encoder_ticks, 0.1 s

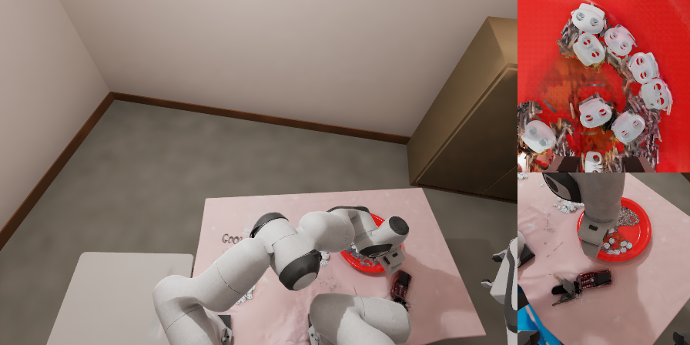R joints -7 -44 -62 -133 -20 102 -56, 113 -625 370, 21 24 -95, 74 -67 0, 78. L joints -57 57 -14 -81 16 135 33, 277 -432 31, 0 0 -100, -90 -43 0, 25. Camera -107 20 1199, 57 1 -82, -1 -100 -2
1966,1545,1343,531,1815,3205,1407,78,1404,2694,1894,1130,2234,3589,2429,25

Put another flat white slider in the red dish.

1966,1545,1343,531,1815,3205,1407,78,1406,2690,1893,1122,2234,3591,2429,25
